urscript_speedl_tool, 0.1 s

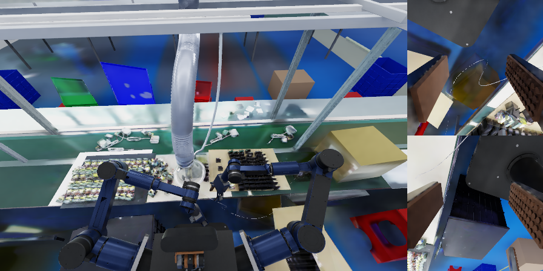R 45 1020 378, -29 95 -12, 40 1 -92, 60. L -24 1020 248, 17 98 10, -53 0 85, 53. Camera 1189, -1 76 65, 100 2 0

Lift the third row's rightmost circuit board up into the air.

speedl(in_tool([-0.092, 0.227, 0.006, -0.11, 0.45, -0.43]), a=5) # right
rq_move(48) # right
speedl(in_tool([0.000, 0.000, 0.000, 0.00, 0.00, 0.00]), a=5) # left
rq_move(77) # left
